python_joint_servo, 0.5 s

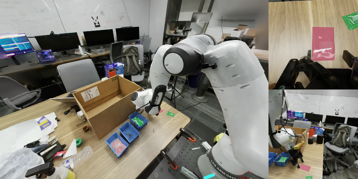R joints 7 39 -9 -123 -54 141 -34, 490 -108 24, -10 -59 -80, -99 12 4, 72. Camera 99 395 738, 65 -47 -59, -62 -79 -5
arm.servo_j([0.129, 0.676, -0.149, -2.141, -0.951, 2.465, -0.597])
arm.gripper.move(0.072)

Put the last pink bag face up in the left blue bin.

arm.servo_j([0.144, 0.715, -0.168, -2.120, -0.988, 2.492, -0.544])
